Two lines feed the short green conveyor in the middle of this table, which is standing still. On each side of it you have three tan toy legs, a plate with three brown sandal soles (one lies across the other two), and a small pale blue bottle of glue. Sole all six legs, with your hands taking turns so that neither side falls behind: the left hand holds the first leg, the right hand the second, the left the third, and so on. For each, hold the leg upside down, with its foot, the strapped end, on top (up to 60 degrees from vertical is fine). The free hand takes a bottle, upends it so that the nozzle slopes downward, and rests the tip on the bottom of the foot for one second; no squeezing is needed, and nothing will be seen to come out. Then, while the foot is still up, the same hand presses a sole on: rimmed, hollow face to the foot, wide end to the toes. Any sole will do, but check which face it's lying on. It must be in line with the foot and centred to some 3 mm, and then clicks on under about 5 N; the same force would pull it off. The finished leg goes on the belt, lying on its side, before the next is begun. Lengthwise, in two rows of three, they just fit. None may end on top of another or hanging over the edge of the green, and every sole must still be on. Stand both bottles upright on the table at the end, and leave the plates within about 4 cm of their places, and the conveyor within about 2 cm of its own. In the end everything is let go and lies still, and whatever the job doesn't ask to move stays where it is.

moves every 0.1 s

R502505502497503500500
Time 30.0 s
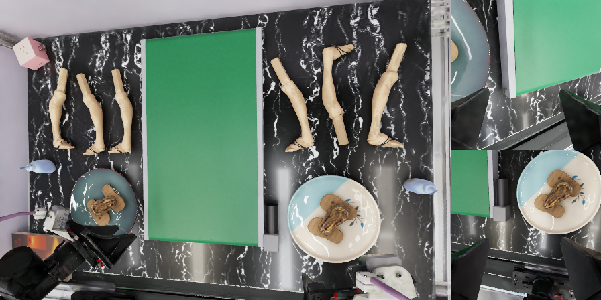C602 R517624197478582553597521507088 L403649201546570554584445499088

R504511504494506500500
R507519507490511500500
R509524508486516500500
R510527509484520500479
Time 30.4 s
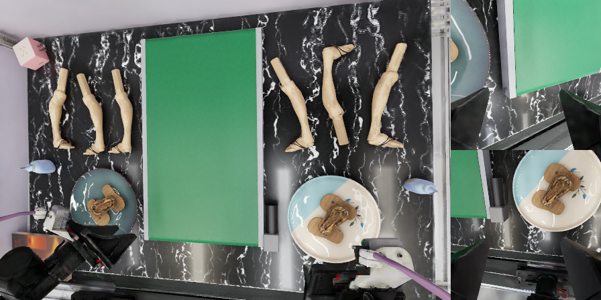C602 R518627198481586547598522500088 L403649201546570554584445499088

R511528509483522500479
R512528510483523499484
R512527510483524499500
R512526510483524498500
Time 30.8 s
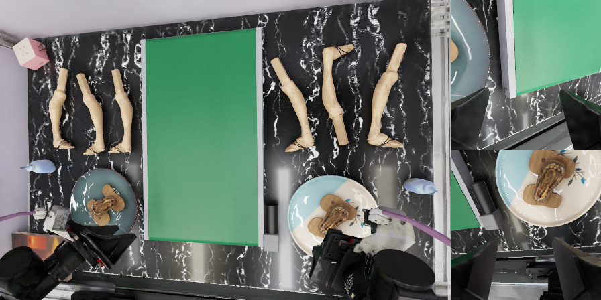C602 R520639201489595530595519474067 L403649201546570554584445499088

R513523511484524498500
R513521512484524498500
R513519511485523498500
R510512507489518498500
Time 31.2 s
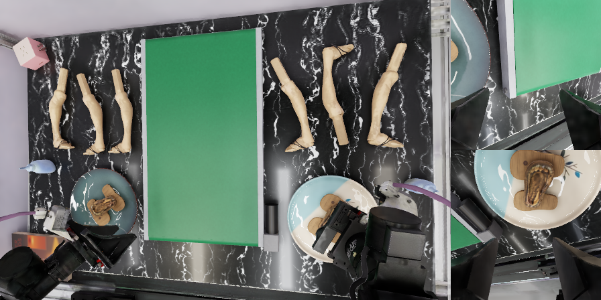C602 R523648204494599514587512453067 L403649201546570554584445499088

R508510504490516498500
R507508503491515498500
R507508504491514498500
R507507503492511498500
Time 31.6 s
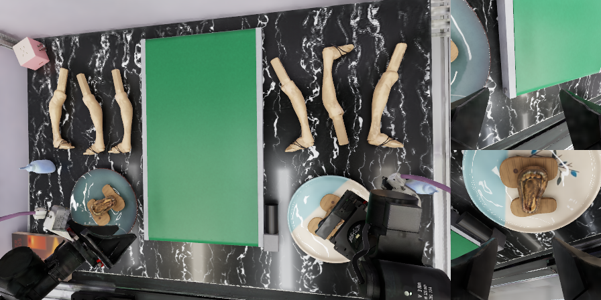C602 R525652206496600507581507442067 L403649201546570554584445499088

R505506501493509498500
R504504501495507498500
R504504500496506498500
R504505499496506498500
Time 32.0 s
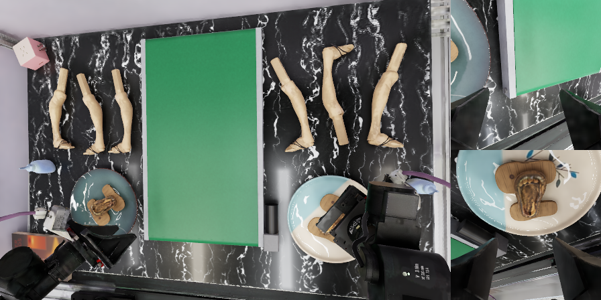C602 R525654207496600503578505437067 L403649201546570554584445499088

R505506500496506498500
R504505499496505498500
R504504499496504498500
R503501499497503498500
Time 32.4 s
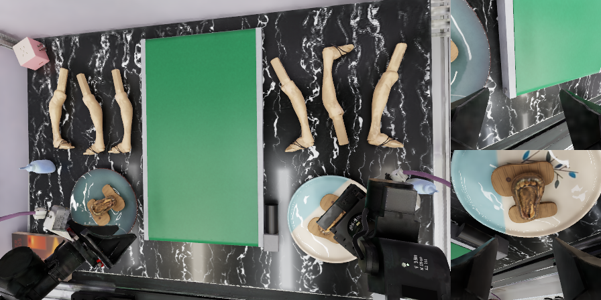C602 R525656207496600500576503435067 L403649201546570554584445499088

R503499499498502498500
R503499499
R504498499
R503498500
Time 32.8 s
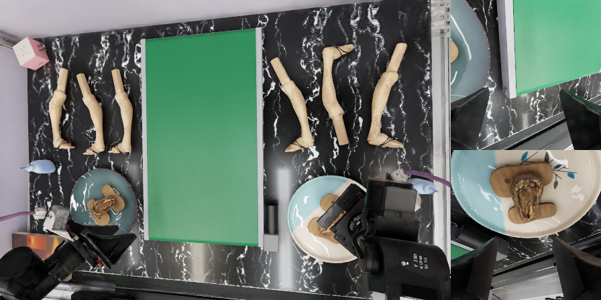C602 R525656207497600500575502434067 L403649201546570554584445499088

R503498500
R501499499
R500499498
hold
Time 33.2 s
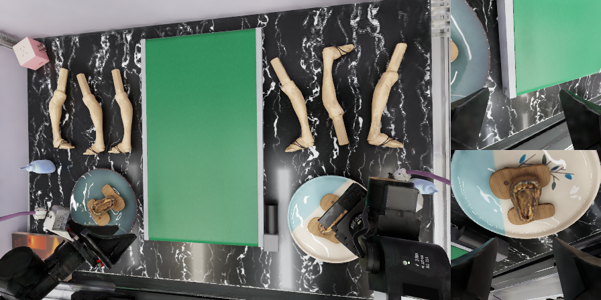C602 R526656207498600500575501434067 L403649201546570554584445499088

hold
hold
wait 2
R499508499
R498517498500500500500
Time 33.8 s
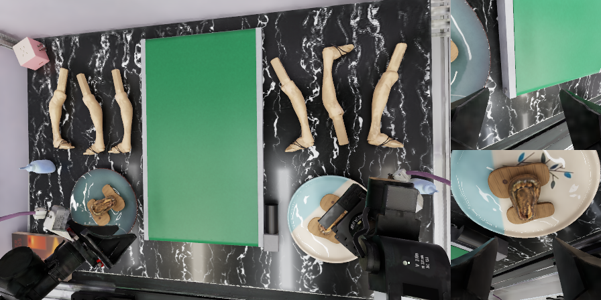C602 R526656206498600499575501434067 L403649201546570554584445499088

R497527497499501500500
R496535495
R497535497498502500500
R498531500
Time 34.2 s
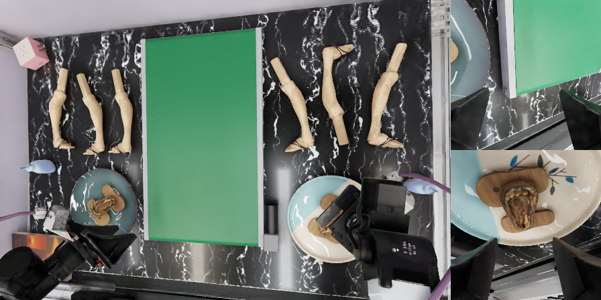C602 R526663204498600495573498432067 L403649201546570554584445499088

R498525502
R498521502
R498518500
R498515500
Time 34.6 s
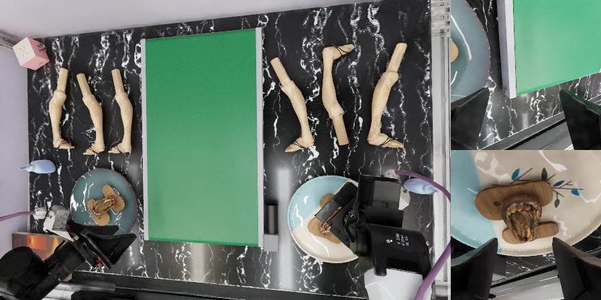C602 R526668205498600496573499432067 L403649201546570554584445499088

R498515498
R498515498
R498517497
R498516497
